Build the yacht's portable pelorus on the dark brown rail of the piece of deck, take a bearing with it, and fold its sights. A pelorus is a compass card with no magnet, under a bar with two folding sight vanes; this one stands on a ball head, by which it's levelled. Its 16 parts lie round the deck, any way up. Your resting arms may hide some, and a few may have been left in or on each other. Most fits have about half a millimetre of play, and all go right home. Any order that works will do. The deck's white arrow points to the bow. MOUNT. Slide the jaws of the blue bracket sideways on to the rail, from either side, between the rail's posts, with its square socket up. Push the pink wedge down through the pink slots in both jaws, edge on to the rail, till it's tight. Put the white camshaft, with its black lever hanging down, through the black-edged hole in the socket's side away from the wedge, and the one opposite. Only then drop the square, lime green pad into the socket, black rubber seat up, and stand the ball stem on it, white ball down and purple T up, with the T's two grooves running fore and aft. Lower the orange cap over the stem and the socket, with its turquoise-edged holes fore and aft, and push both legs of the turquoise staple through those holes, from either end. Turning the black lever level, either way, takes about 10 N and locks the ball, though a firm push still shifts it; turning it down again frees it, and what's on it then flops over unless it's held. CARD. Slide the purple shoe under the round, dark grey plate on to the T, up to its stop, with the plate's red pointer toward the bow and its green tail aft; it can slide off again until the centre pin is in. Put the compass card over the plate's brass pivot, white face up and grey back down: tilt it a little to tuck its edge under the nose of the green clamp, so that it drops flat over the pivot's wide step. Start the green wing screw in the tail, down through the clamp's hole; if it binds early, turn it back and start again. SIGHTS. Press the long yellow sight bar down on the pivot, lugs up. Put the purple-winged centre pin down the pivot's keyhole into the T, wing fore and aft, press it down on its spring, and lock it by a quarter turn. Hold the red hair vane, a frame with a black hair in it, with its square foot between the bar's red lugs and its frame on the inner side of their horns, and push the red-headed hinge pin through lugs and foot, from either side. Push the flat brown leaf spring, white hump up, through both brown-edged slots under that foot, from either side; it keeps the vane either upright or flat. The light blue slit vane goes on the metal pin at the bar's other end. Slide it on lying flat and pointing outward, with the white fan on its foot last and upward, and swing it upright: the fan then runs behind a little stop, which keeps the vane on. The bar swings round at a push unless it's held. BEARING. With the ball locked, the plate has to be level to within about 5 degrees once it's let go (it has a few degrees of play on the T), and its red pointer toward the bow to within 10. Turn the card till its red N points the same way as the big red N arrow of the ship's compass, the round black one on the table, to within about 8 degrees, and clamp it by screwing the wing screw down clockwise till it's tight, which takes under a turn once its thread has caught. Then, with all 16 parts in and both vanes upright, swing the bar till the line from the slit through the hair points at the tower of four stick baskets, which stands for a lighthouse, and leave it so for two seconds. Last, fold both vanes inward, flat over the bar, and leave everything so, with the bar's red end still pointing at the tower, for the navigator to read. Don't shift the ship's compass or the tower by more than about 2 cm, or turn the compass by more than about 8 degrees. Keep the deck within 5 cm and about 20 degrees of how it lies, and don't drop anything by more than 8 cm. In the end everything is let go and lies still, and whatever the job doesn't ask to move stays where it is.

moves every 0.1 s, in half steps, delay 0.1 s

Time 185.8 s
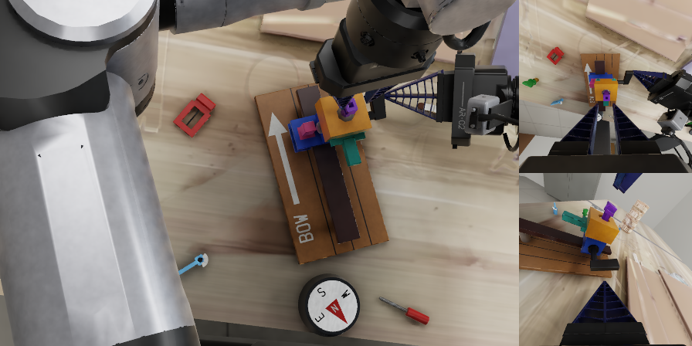C578 R566700309407537508490456589000e633626253 L548671298503600490596500527029e486592285

R504502500
hold
hold
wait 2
R496482501
R494462502
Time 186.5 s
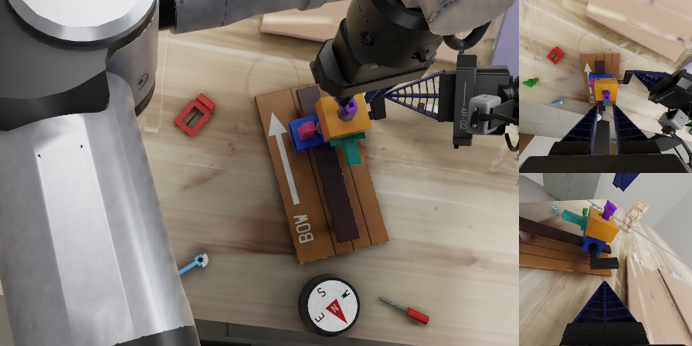C578 R567699310408537509490456589000e634625252 L548671298503600490596500527029e486592285

R488450498
R485450495
R478462494
R473476491
R475492491
